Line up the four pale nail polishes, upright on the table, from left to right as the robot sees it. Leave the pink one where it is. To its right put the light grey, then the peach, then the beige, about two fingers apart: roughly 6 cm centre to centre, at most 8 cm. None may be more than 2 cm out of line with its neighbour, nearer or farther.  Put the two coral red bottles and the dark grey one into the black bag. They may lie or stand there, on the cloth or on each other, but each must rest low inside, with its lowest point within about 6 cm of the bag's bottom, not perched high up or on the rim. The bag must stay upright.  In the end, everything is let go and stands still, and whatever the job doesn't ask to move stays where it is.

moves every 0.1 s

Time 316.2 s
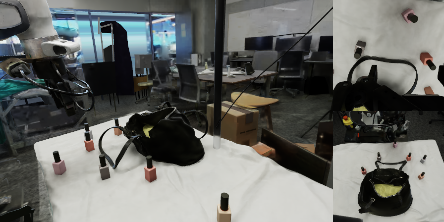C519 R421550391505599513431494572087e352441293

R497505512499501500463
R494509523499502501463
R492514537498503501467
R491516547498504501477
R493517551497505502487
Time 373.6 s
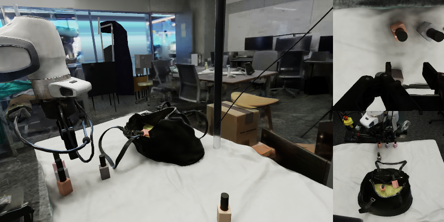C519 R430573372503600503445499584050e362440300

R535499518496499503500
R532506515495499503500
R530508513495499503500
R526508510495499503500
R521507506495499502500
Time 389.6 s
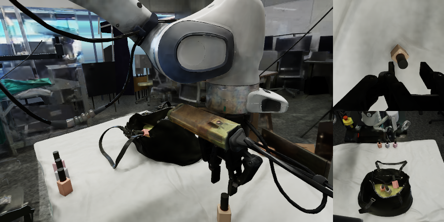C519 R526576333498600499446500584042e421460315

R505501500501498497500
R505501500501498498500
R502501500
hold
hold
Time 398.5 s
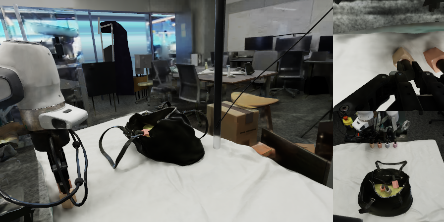C519 R429587352500600500445500584017e362440304

hold
hold
hold
hold
hold
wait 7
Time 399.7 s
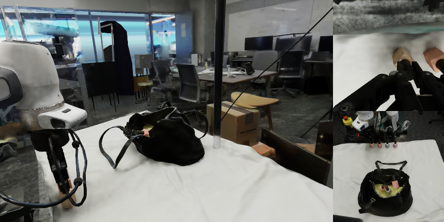C519 R429586352501600500445500584017e362440303

hold
hold
R500500500499499501533
R500500500499499501533
R500500500499499501532
R500500500499499501523
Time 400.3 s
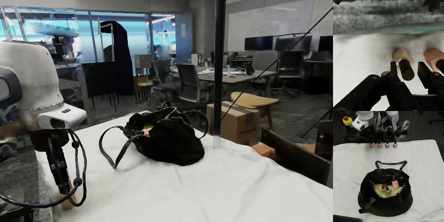C519 R429586352501600500445500584041e361440303

R500479500499499501514
R500459500
R502436500
R503420500
R502437498
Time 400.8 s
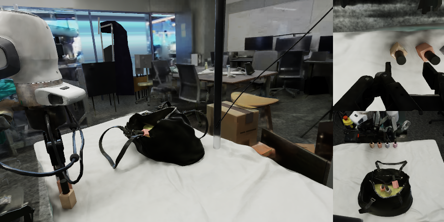C519 R429571353498600499445500584050e350442296

R501460497
R500484496
R499498496
R500504496
R500504496
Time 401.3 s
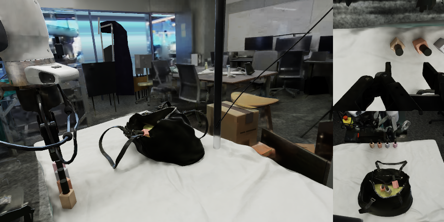C519 R429563352501600500445500584050e341445290

R500504498
R501502500
hold
hold
R501499502
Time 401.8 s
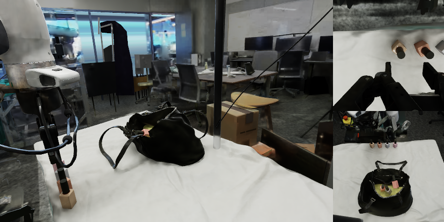C519 R429564351500600499445501584050e342444291

R502499502
R502498503
R501498502
R501499502
hold
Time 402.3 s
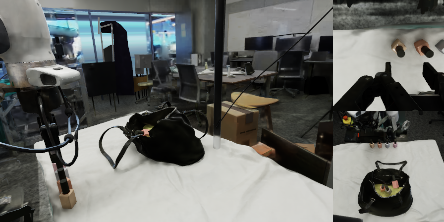C519 R429564352500600499445500583050e342444291

hold
hold
hold
hold
hold
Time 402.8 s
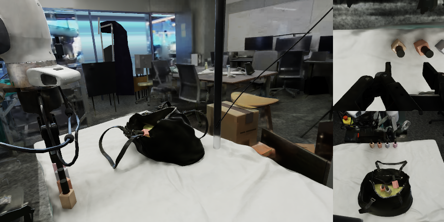C519 R429564352500600499445500583050e343444291

hold
hold
hold
hold
hold
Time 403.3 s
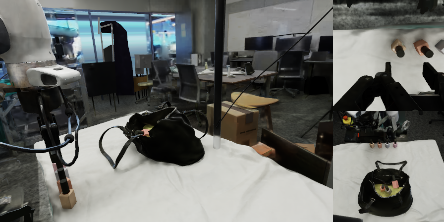C519 R429564352500600499445500583050e343444291

done
